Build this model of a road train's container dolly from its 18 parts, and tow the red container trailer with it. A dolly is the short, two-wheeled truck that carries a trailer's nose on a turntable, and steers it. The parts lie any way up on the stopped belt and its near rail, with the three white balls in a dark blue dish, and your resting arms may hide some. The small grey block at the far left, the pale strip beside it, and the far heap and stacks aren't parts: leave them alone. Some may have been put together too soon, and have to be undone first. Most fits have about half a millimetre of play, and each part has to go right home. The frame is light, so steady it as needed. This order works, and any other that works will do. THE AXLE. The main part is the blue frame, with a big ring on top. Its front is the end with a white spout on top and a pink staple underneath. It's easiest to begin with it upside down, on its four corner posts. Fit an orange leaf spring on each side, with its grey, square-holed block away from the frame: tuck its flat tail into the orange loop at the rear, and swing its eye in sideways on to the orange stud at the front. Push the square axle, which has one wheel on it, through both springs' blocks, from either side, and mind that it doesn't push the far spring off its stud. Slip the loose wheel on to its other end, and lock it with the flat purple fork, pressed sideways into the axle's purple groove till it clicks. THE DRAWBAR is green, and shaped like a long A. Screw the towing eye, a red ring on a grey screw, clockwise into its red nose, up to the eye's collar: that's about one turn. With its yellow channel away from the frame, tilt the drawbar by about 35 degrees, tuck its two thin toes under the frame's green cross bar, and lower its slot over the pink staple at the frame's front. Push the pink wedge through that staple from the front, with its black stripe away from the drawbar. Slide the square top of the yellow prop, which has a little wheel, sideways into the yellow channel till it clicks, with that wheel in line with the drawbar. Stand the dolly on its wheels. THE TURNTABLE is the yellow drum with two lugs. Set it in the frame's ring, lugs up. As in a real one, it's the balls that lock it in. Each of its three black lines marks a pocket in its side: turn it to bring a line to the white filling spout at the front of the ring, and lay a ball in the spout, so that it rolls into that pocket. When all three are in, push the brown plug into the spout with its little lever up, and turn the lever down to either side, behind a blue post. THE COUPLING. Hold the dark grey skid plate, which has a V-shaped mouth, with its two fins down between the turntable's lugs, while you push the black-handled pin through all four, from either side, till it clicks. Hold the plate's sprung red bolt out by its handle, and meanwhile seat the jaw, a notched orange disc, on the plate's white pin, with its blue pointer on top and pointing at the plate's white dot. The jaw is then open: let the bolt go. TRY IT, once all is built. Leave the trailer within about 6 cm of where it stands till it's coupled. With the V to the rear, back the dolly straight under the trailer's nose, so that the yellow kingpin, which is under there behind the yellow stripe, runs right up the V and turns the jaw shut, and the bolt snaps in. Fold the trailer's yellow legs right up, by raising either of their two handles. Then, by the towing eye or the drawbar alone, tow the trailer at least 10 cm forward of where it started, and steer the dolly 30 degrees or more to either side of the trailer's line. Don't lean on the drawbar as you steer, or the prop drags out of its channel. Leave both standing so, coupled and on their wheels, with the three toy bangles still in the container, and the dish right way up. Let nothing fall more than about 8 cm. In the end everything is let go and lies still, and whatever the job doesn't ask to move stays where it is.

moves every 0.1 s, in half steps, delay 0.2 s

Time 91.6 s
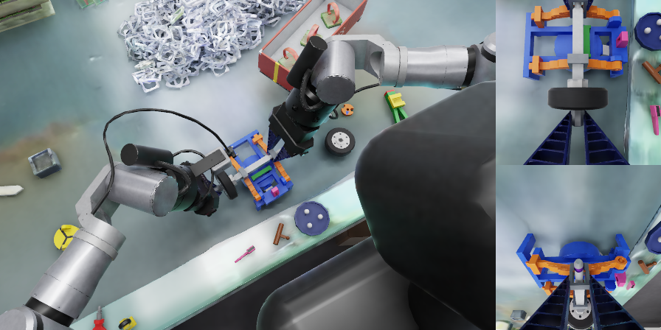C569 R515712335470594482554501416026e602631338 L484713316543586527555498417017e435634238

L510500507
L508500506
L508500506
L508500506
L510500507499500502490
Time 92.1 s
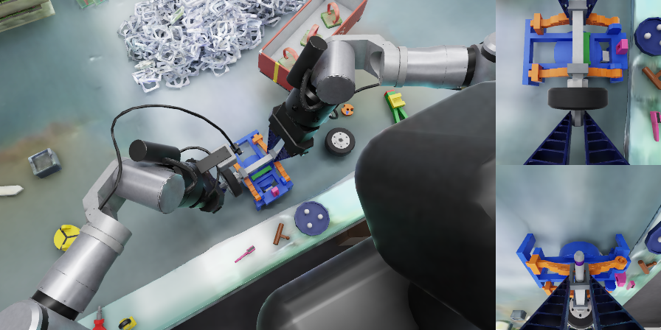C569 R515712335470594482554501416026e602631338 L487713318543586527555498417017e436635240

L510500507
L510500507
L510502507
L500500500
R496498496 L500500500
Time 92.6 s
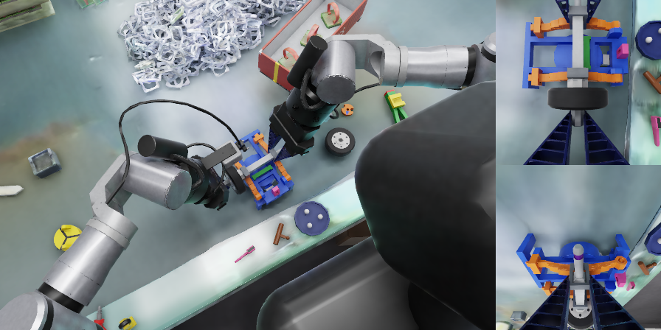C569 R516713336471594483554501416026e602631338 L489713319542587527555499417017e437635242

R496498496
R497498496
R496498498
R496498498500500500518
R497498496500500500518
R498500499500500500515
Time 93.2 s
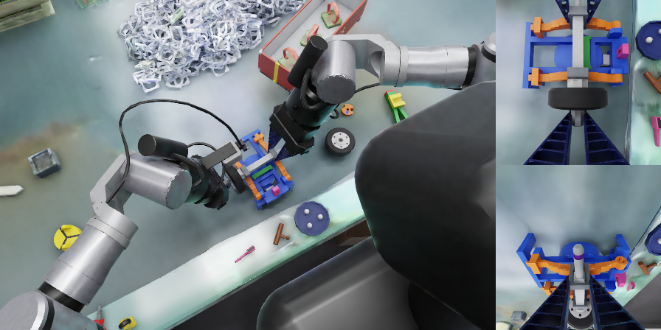C569 R516712336471594482554501416027e602631338 L489713319542587527555499417017e437635242

R505504507
R506502505
R504502502
hold
hold
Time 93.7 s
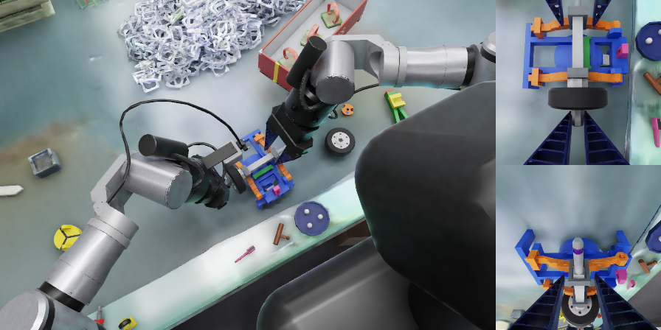C569 R515712335470594482554501416042e603630338 L489713319543586527555499417017e437635242

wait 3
R509478505
R518454509
R517438515
R516440513
R534476517500502504540
R553510520499506506540
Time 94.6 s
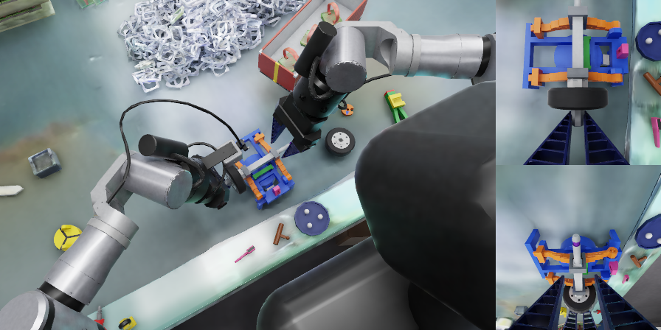C569 R520702338471594482554501416042e608627338 L489713319543586527555499417017e437635242

R559526516497508505539
R555524515497506505520
R559526516495508506509
R556526517496508504500e547510474
R557526520497508505500
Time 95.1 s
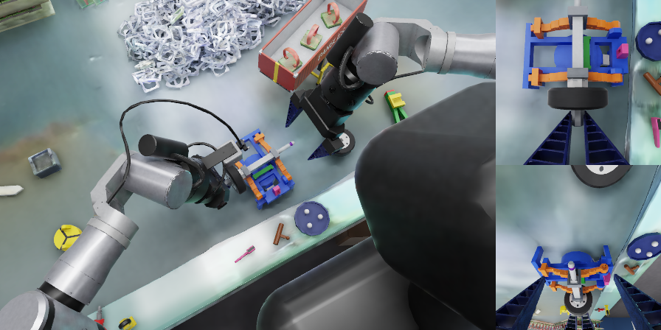C569 R534707342465592482549502413095e620625335 L489713319543586527555499417017e437635242

R559526521496508507500
R559526521497510505500
R557526520498510504500
R559526521496508504500
R554524521496508504500
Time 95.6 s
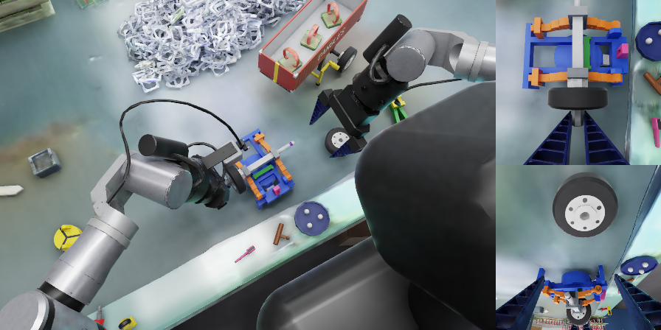C569 R548714347459590482543501410096e630626329 L489713319543586527555499417017e437635242

R535514515499506502500
R526510511499504502500
R525510513498504504500
R529512513
R522510509499504502500
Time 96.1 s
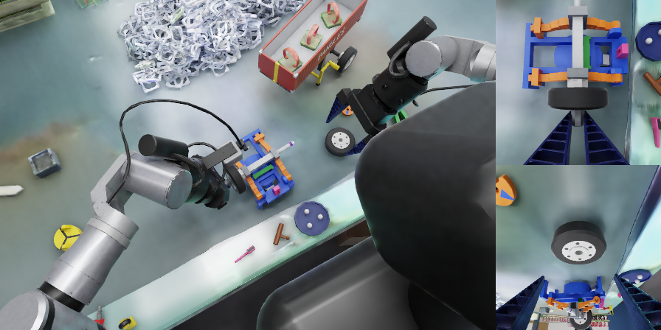C569 R558718350456588481540500408096e634627326 L489713319543586527555499417017e437635242

R517506506
R515506505
R510504507499502502500
R511504505
R509504505
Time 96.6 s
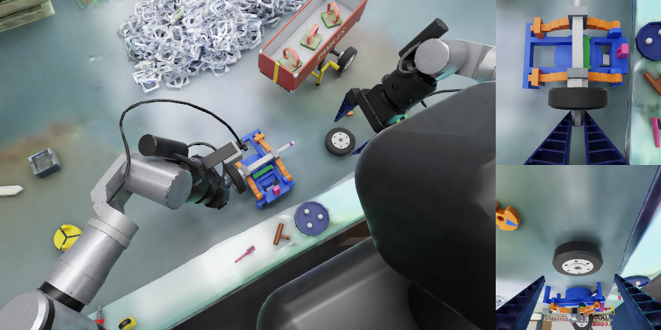C569 R563720352455587482538500407096e635628324 L489713319543586527555499417017e437635242

R510504503499502502500
R505502503
hold
hold
hold
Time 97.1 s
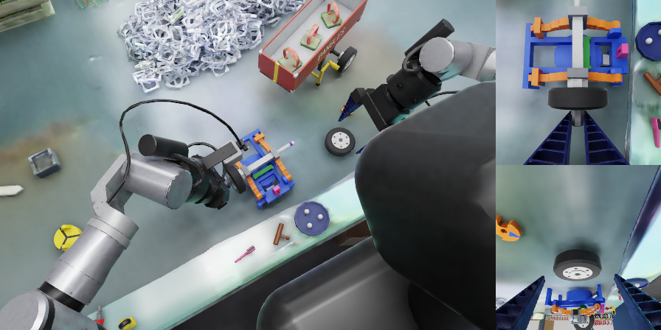C569 R565721352454587482537500407096e635629324 L489713319543586527555499417017e437635242

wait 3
R490514497499498502500
R482526495
R482524495500498500500
R487520498
R487518498
R490516497500498500500
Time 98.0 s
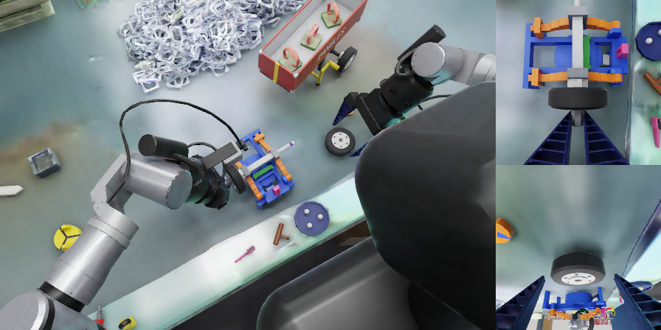C569 R561725351453586480538500407096e633632324 L489713319543586527555499417017e437635242

R494512499
R496512498
R495512497
R494512499
R494512499
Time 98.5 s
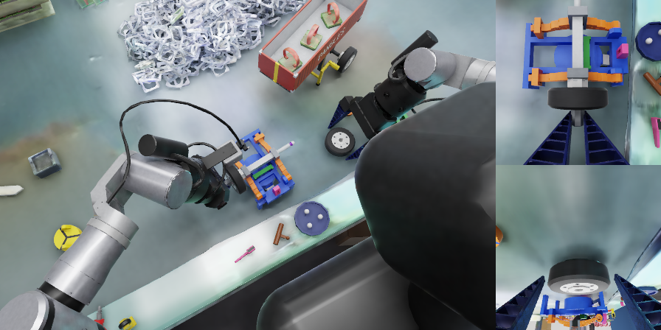C569 R559729350454586480539499408096e631635324 L489713319543586527555499417017e437635242

R496508500
hold
hold
hold
hold
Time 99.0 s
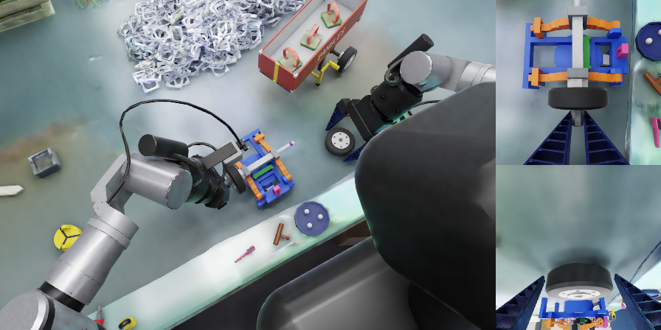C569 R558730350454586480539500408096e630636324 L489713319543586527555499417017e437635242

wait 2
R502500501502500501460
R500500500500500500460
R501500498500500500460
R500500500500500500460
R500500500500500500460
R502500501500500500460
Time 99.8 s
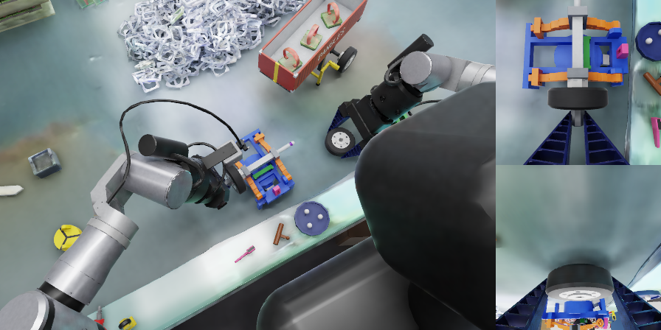C569 R558730351453586480539500408076e630635324 L489713319543586527555499417017e437635242

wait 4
R498468499497504501490
R496438498496506503490
R489446499491516504490
R483472494484526505490
R483488494480530503490
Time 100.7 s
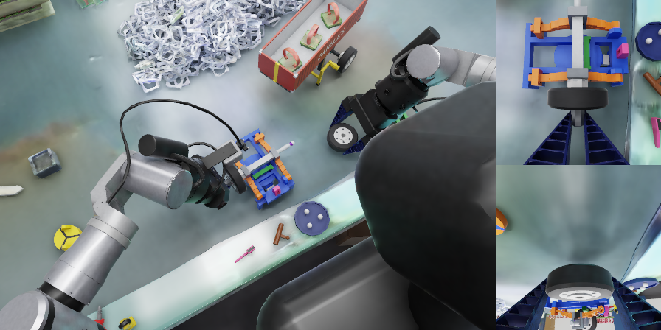C569 R558722351451585480532497405076e633632324 L489713319543586527555499417017e437635242

R483492498480532503490
R482494500481532506490
R483494498481530506490
R483494498478530507490
R481492497478530507490
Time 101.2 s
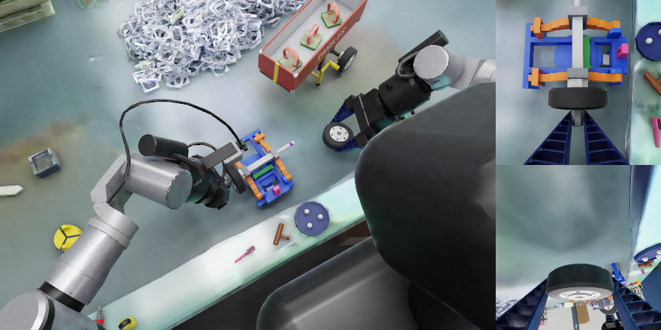C569 R554720350442579481505479402076e635632322 L489713319543586527555499417017e437635242

R483494498477530506490
R481492497477528506490
R483494498477528506490
R483494498476528508490
R483494498474526507490
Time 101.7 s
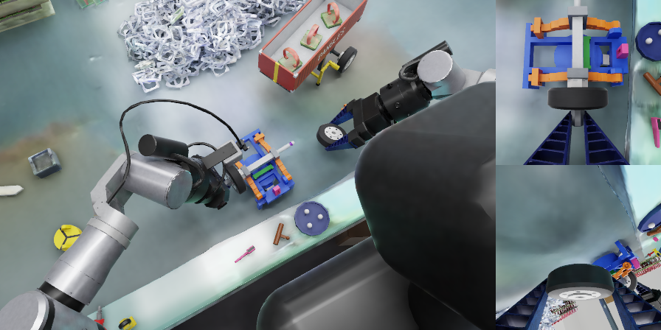C569 R549718349432571481481459411076e636634319 L489713319543586527555499417017e437635242

R485494499474526507490
R484494501474526507490
R483496498474526507490
R483494498474524507490
R484494496471524508490
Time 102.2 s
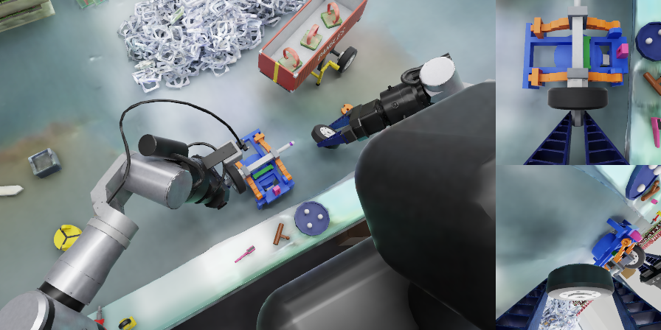C569 R545716349423562483465437430076e637637317 L489713319543586527555499417017e437635242

R482494500471524508490
R484496501471522508490
R485494499471522508490
R484494496470522507490
R483494498470520507490
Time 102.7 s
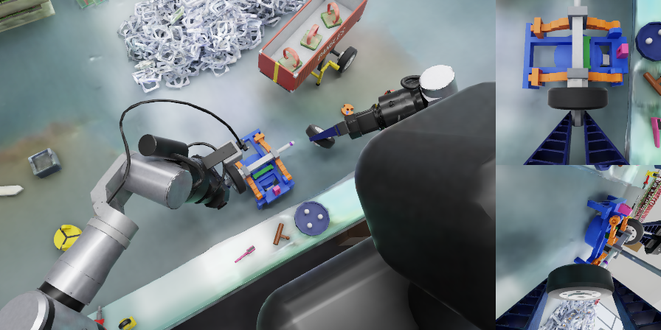C569 R541714349416552484458419458076e636640315 L489713319543586527555499417017e437635242

R481494497470518507490
R484496496467518508490
R485494495467518508490e494520486
R485496495467518508490
R483492498469516509490
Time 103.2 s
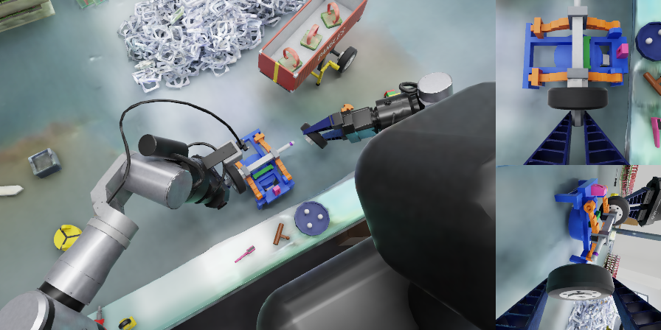C569 R536713348410542486459409491076e635644313 L489713319543586527555499417017e437635242

R483494498467514508490
R483494498467514508490
R481494497467514508490
R484496496470512507490
R488496496480508503490
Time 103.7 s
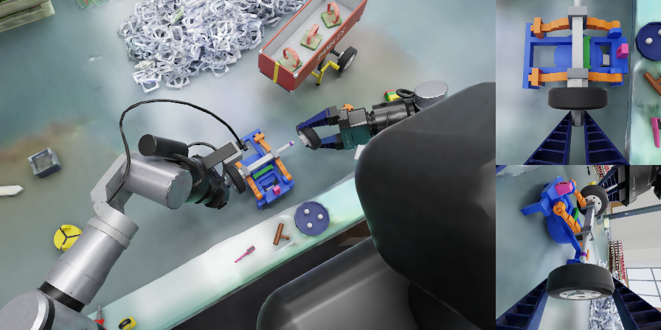C569 R532711348405531489468409525076e633647311 L489713319543586527555499417017e437635242

R492502498487504503490
R493508496487504503490
R492512498487504504490
R492510498489504504490
R496506500493502501490
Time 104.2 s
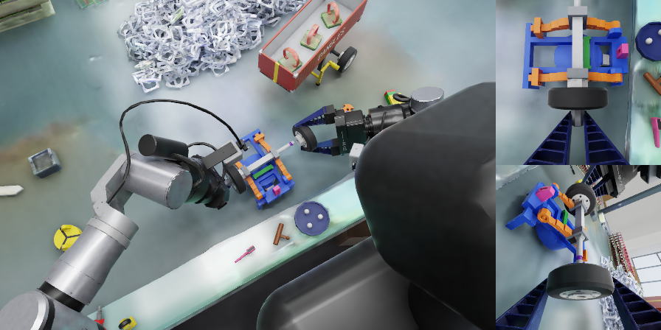C569 R530712347404526490472412539076e631649310 L489713319543586527555499417017e437635242

hold
hold
hold
hold
hold
